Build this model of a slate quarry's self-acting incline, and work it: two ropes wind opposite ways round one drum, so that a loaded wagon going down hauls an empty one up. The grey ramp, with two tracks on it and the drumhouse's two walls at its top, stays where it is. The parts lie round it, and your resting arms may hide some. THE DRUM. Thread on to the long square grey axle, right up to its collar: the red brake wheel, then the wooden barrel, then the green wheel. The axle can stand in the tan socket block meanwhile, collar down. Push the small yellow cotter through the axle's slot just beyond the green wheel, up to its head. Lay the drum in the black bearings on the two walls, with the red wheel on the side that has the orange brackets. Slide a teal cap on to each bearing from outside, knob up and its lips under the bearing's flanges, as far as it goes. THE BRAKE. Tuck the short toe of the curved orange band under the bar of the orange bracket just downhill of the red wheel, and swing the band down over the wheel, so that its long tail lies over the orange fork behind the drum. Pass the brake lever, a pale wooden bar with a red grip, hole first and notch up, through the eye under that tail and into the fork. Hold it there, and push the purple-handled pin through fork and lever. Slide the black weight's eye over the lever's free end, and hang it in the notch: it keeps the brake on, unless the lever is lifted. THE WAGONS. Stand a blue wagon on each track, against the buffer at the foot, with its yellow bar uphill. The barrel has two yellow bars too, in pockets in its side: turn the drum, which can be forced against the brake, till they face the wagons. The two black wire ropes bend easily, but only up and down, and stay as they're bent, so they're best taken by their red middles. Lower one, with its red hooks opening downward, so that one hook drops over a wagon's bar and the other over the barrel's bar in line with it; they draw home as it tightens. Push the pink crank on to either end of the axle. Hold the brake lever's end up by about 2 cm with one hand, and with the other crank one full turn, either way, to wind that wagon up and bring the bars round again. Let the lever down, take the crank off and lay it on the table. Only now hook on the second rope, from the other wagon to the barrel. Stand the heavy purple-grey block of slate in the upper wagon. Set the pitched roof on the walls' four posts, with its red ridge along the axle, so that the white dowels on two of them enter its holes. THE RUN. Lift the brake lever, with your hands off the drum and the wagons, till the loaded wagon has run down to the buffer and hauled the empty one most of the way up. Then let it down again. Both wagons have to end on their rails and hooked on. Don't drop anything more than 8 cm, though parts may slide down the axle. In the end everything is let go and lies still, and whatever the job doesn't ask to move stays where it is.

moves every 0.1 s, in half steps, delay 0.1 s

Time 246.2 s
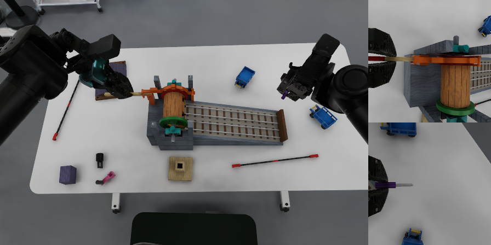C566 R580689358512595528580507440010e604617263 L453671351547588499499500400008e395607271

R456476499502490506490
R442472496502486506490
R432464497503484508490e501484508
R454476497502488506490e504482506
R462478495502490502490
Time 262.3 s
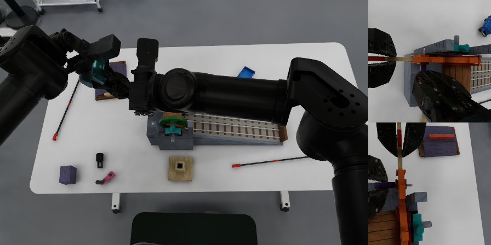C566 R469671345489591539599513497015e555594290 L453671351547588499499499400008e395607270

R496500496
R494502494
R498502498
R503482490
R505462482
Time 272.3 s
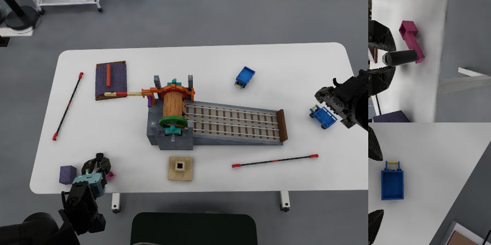C566 R616692341528594520557500418079e620596253 L420709310488565575401500485024e373608233

L498448504
L498454506
L500464506
L500480504
L500492504
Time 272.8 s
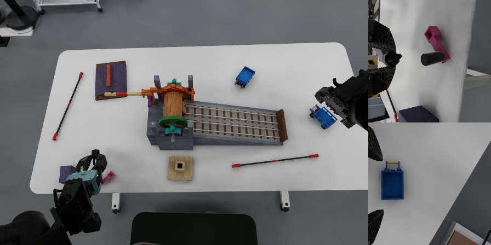C566 R616692341528594520557500418079e620596253 L420699310488565575401500485024e371602230

hold
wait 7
L500498502498496494490
L500498506495490490490
L501494514491484481490
L503492518492480475490
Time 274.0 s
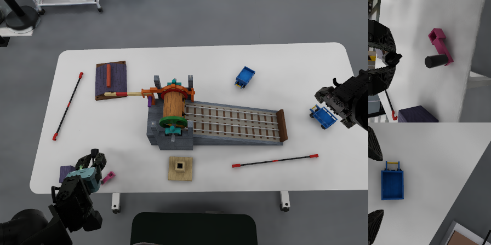C566 R616692341528594520557500418079e620596253 L419699311488568572402505479024e370601229

L500488522492478475490
L501492520490478473490
L502488522490478473490
L500488522490478473490
L502488522492478473490
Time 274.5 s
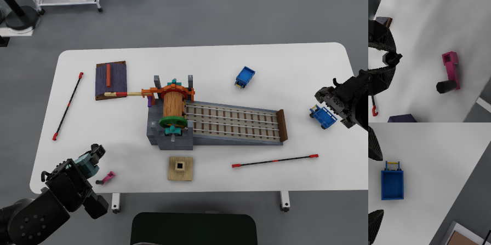C566 R616692341528594520557500418079e620596253 L420698315492578562413524458024e370599230

L498488522492476475490
L501490520492476473490
L498488522492476473490
L494490522490476475490
L498488524492476473490
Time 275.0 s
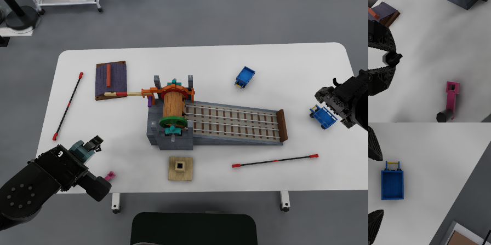C566 R616692341528594520557500418079e620596253 L420697319500585552432538437024e370597231

L498490522494476473490
L497490520492476475490
L495492520492476475490
L496490522492476475490
L497492518492474475490
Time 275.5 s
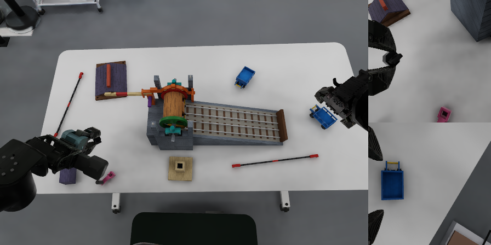C566 R616692341528594520557500418079e620596253 L420695323510588546459545421024e370596232

L499492520494474473490
L499494518492476473490
L497494518492476475490
L497494520492474475490
L501496518492474475490
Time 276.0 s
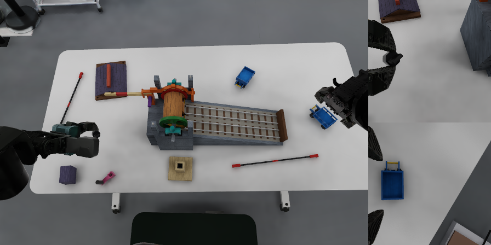C566 R616692341528594520557500418079e620596253 L420694326522588542490544411024e370595233

L499498518492476475490
L501500516492476473490
L497502514492474475490
L499504512492474475490
L501506512492474475490
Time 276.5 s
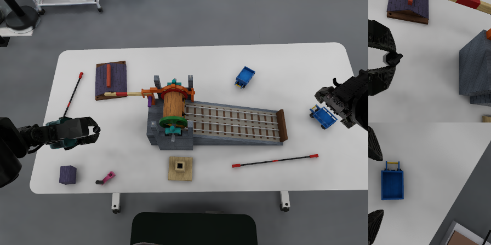C566 R616692341528594520557500418079e620596253 L421693330532586541518537409024e370595234

L499510510490474475490
L499514508490474475490
L497516510490474477490
L499520508490474477490
L499522508490474475490
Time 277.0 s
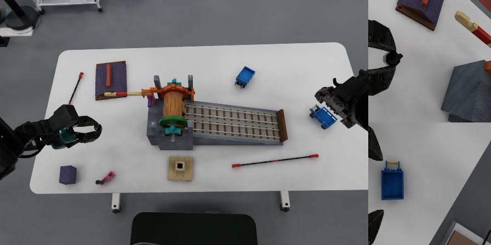C566 R616692341528594520557500418079e620596253 L421695333542580543549520415024e371597236

L500528504490474477490
L498530502489474479490
L500532500491480485490
L498534500495486492490
L502524498496494494490e504520498
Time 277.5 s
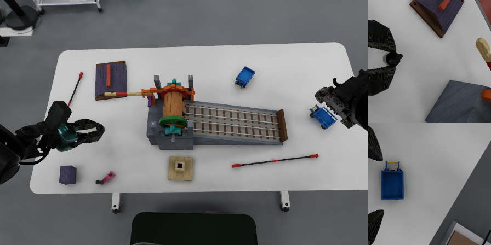C566 R616692341528594520557500418079e620596253 L421701334546576546567504426024e372600237

L500524494e504518498
L498522498
L500520498
L500520496
L500516496
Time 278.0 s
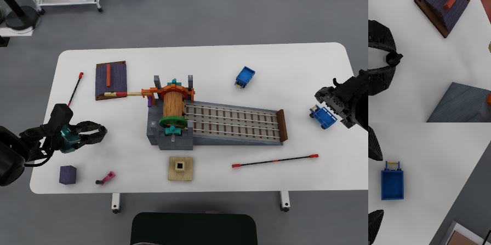C566 R616692341528594520557500418079e620596253 L421706334547575546569501428024e373604238

L498516496
L498518498
L500518494
L500512494
L500506496
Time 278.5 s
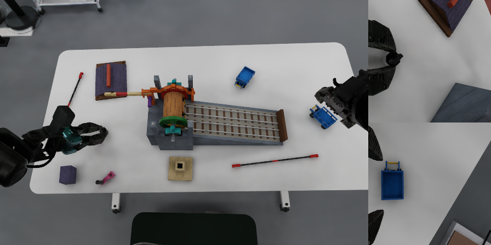C566 R616692341528594520557500418079e620596253 L421708334547575546569501428024e374605239

L500506498
L500506496
L500504496
L500504498
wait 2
L498502498500500500523
L498502498500500500523
L498502498500500500520
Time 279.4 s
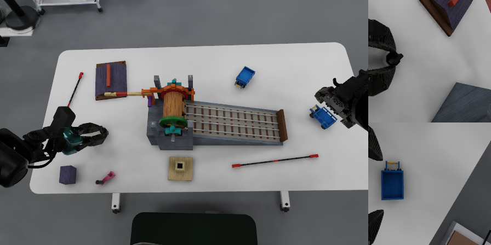C566 R616692341528594520557500418079e620596253 L421709334547575546569501428031e374606239

L498500500500500500508
hold
hold
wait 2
L498496500500506502500
L498492500498512504500
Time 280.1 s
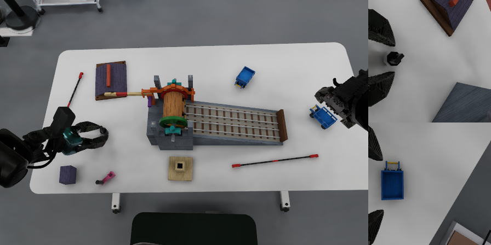C566 R616692341528594520557500418079e620596253 L421709334548575545569501427045e374606239

L494484504498522506500
L494480506500528506500
L491478509499530508500
L493478508497532508500
L493474510500532506500
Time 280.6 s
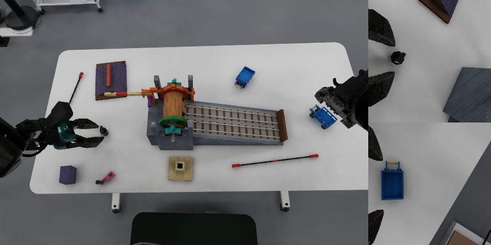C566 R616692341528594520557500418079e620596253 L419706332552580531549501413045e375605242

L491476509499532508500
L491480507497532508500
L495476510497532508500
L493478508499530508500
L495478510500530506500
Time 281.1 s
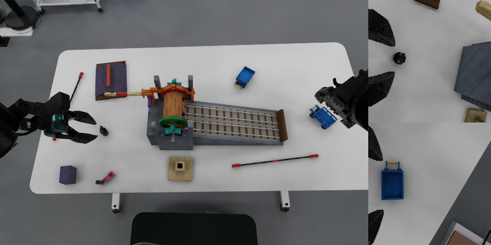C566 R616692341528594520557500418079e620596253 L417701332553584512521501402045e378606248

L494484506498526506500
L495484508500522504500
L498488506500516502500
L498492506500510502500
L502496504
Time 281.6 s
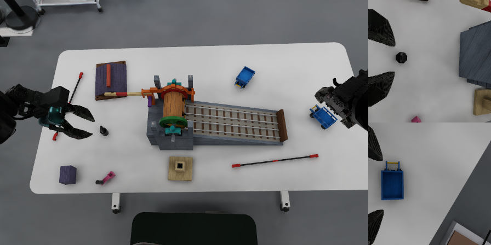C566 R616692341528594520557500418079e620596253 L415697333551586500501499400045e381607254

L502496504
hold
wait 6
L508516501
L516534501
L520544499
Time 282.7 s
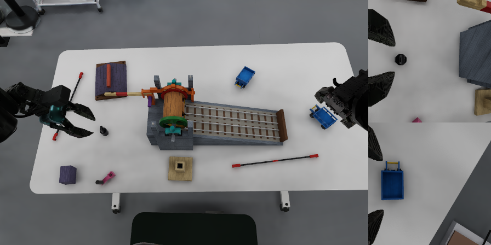C566 R616692341528594520557500418079e620596253 L416698334550586500499500400045e382607256

L520546497
L516536497
L512530497
L508524499
L508522497
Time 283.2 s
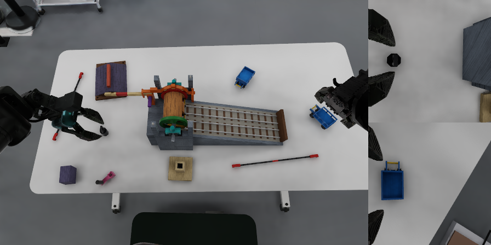C566 R616692341528594520557500418079e620596253 L421707334551586499499500400045e386611258

L504514496500500500460
L500506498500500500460
L498502498500500500465
L500502498500500500477
L500502498500500500477
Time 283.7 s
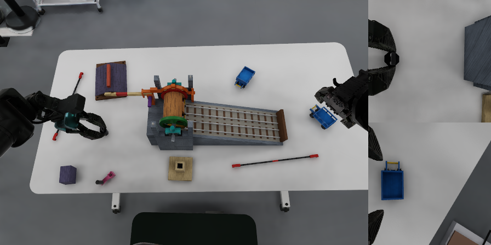C566 R616692341528594520557500418079e620596253 L421709334551586499499500400024e386612258

L500502498500500500477
L500490498
L500476498
L498458502
L500446506
L501450508
L502460506
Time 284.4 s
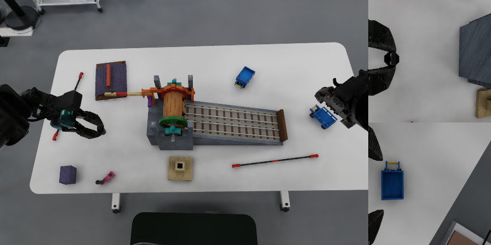C566 R616692341528594520557500418079e620596253 L421704333550587498499499400024e384609256

L502476504
L502488506
L502494504
L502494504
L502494504
L502494504
L502494504
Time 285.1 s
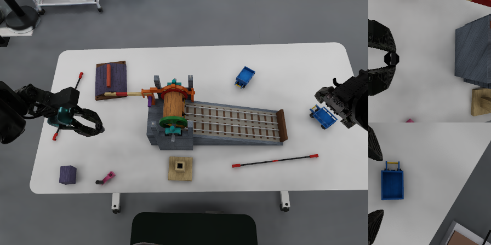C566 R616692341528594520557500418079e620596253 L421699333550586499499500400024e382607255

L500496502
hold
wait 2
L505482516
L510464533
L518438557
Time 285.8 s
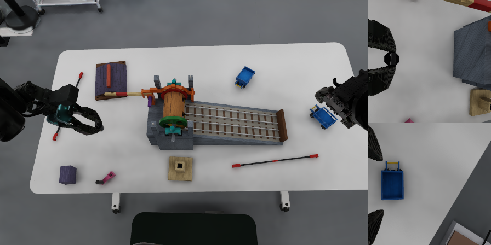C566 R616692341528594520557500418079e620596253 L422696335550586499499499400024e383607257

L519424570504500500490
L523426570506500498490
L524438558
L523460538
L526472528
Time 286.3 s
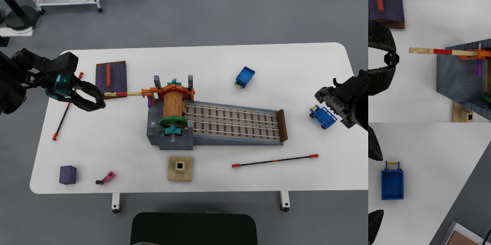C566 R616692341528594520557500418079e620596253 L427680349551586500499501400024e388603265

L513490513
L504496504
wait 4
L504500500500500498490
L508500501502502498490
L510500501
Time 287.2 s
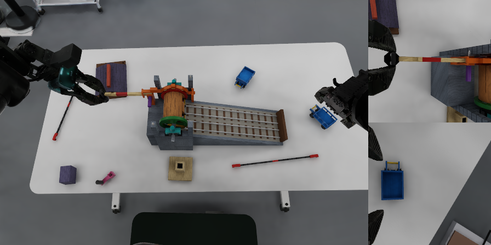C566 R616692341528594520557500418079e620596253 L430678352551586501498502400024e389603267

L510502499
L510502499
L510502499
L510502499
L510502499
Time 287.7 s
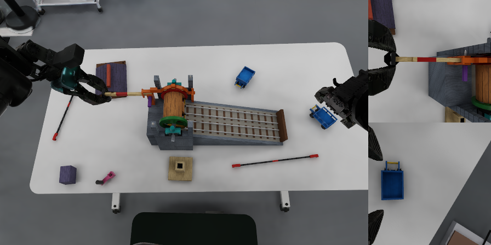C566 R616692341528594520557500418079e620596253 L432677352552586501498502400024e389603267

L508502499
L504502498
hold
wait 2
L510502499
L518500499498500502490
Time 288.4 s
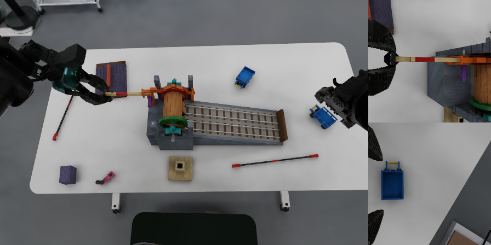C566 R616692341528594520557500418079e620596253 L433677352552586501498503400024e389603267

L522500498
L522498500
L512500501
L510500501
L512502501500498502490
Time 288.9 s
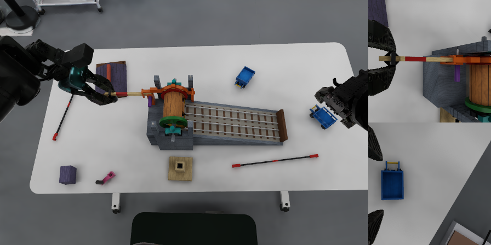C566 R616692341528594520557500418079e620596253 L437677351551586500498501400024e390603268

L508506501
L504510500
L500514500
L498516498
L498510498
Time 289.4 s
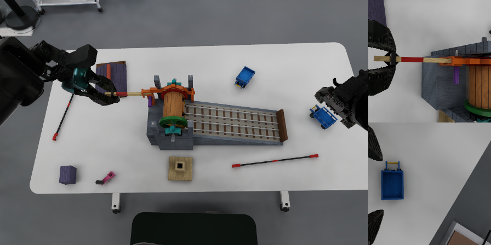C566 R616692341528594520557500418079e620596253 L439679352551586501499502400024e391603268

L498506500
hold
hold
hold
R481498511500498500500 L500502500500502500514
R464496522500494498500 L500502500500502500513
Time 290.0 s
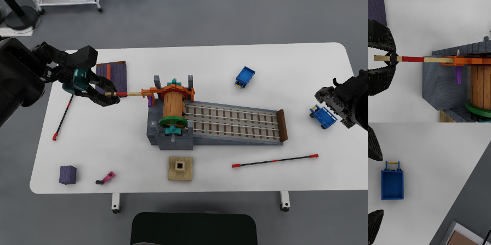C566 R615692342528594520558500418079e619596254 L438680351551586501499502400024e391603268

R446492532500492496484 L490486499500500502511
R441490538502490496484 L480470499500500502505
R443492536502490498487 L478462502
R447490534502492496495 L478462502504502500500
R443490538504492494500 L480462503506504500500
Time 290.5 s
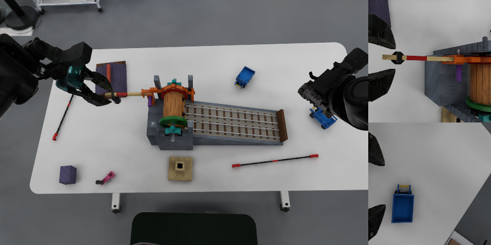C566 R602691349529593522564499423064e614597261 L435675351550587500498501400036e389601267

R437490540504490496500 L476460502506504502500
R439492538502490496500 L478470504512510505500
R439490538504492494500e464518530 L478478504518516507500
R437492536504492496500e464518530 L478486502519516509500
R435496534504492498500 L478490502519514511488
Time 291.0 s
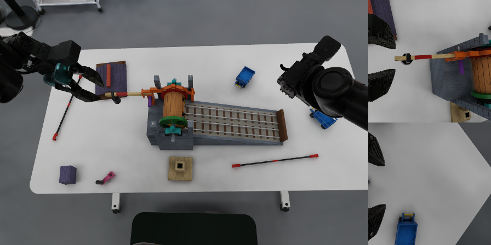C566 R586689359531591528570498428064e605600270 L430669351546589505489511401036e386598264

R439494536506492494500 L476494498517516511488
R437492538506492494500 L476496498517516511491
R437494536506492494500 L472500500517514511500
R441494538508492495500 L474502498517516511500
R439496536508492495500 L472504498517516513500
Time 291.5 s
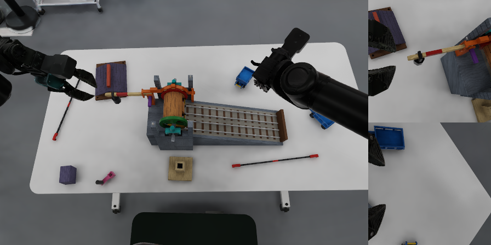C566 R570688368532588535575499434064e594602277 L424668352538591514473525407025e382596259

R441498538511494493500 L472508498517516513500
R439500540511492493500 L470510498517516513500
R443504534509492493500 L472512496515514513500
R453514535511494491500 L466514496519516515500
R455522539513494491500 L460518495523522520500
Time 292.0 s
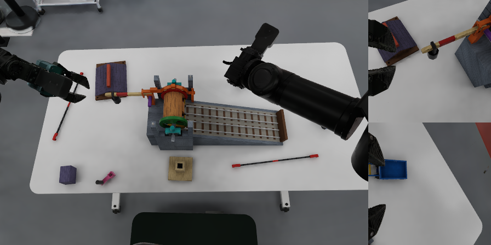C566 R555688378535582545579500439064e581605283 L417670352529592525457536417025e378595254

R472528528511496493500 L454524493523522522500
R489526519509498493500 L456526493521522522500
R501516508 L456528493521524522500
R500506500 L456526495521524522500
L454528493519524521500
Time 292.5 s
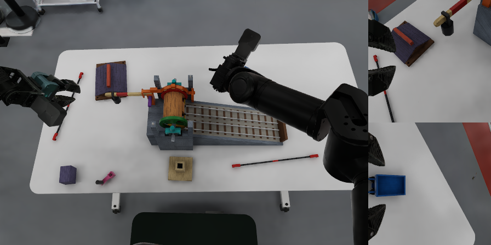C566 R549692383538577552581500441064e571609285 L406675353518590540433542438025e375594248

L454530493519524521500
L454532493517524521500
L456534493517526521500
L456534495514526523500
L456536493512526523500
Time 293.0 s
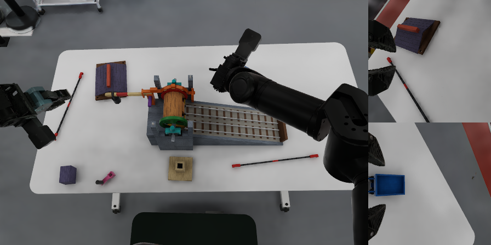C566 R550692383538576552581500441064e571609285 L395682353512584553414536464025e373594243

Re502510496 L460534497515528521500
Re502510496 L456536497512528523500
R498504498 L458538497512528523500
L464536501513526521500
L476526496505514512500
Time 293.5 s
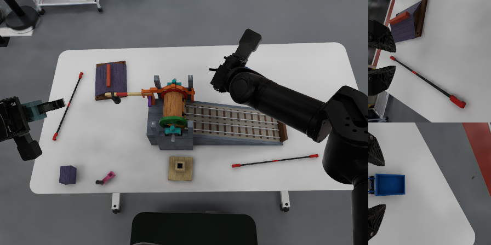C566 R550693383538577552581500441064e571610284 L386690354511578562402520493025e372596241

L484524499503514510500
L487522507507518515500
L484528503505516514500
L492518499504508506500
L492514499504506506500e502514498
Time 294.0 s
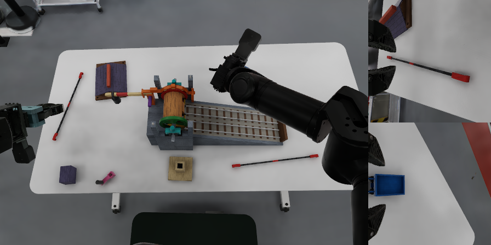C566 R549692383538576552581500441064e571610284 L382695355512575565401509508025e373598242

L494514502503508508500
L494514504504508506500
L496514506504510506500
L494514506503508508500
L496516504501508508500
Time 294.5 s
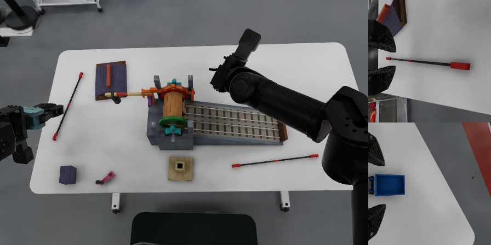C566 R549692383538576552581500441064e571610284 L381698356513574567401503516025e374600242

L498512500500506504500
L498506500
L496502500
hold
hold
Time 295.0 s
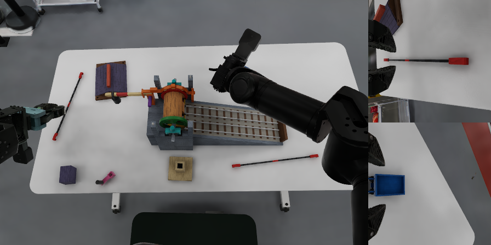C566 R549692383538576552581500441064e571610284 L381699356513573566402500520025e374601243

hold
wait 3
R505516508
R511530515
R513538515
R515540515
